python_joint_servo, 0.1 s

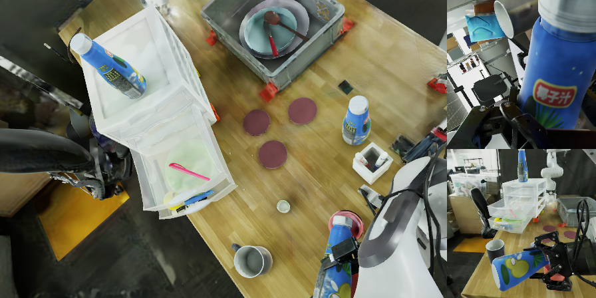R joints -32 52 -6 -79 25 67 130, 431 -184 156, -46 79 -41, -19 -53 -82, 67. Camera 467 -203 979, 26 35 -90, 11 -94 -33
arm.servo_j([-0.555, 0.899, -0.107, -1.383, 0.430, 1.166, 2.267])
arm.gripper.move(0.067)

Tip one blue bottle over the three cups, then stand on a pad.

arm.servo_j([-0.554, 0.951, -0.114, -1.331, 0.392, 1.136, 2.261])
arm.gripper.move(0.027)
